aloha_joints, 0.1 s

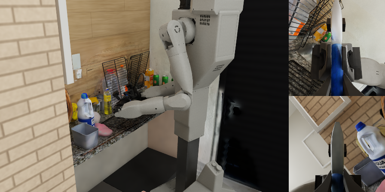R joints -12 4 48 60 -44 -10 70, 347 332 226, -22 89 40, 65 44 -63, 12. L joints -19 -7 41 -94 12 24 97, 325 324 198, 63 -77 14, -66 -42 62, 14. Torso joints -50. Base. Camera -1158 1263 850, 76 -56 -34, -59 -81 0
[-0.337, -0.114, 0.721, -1.643, 0.212, 0.425, 1.688, 0.15, -0.201, 0.077, 0.843, 1.049, -0.765, -0.178, 1.222, 0.14, -0.050, 0.000, 0.000, 0.000]

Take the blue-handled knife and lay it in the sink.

[-0.338, -0.114, 0.722, -1.643, 0.212, 0.425, 1.694, 0.37, -0.202, 0.077, 0.839, 1.048, -0.765, -0.178, 1.222, 0.00, -0.050, 0.000, 0.000, -0.001]
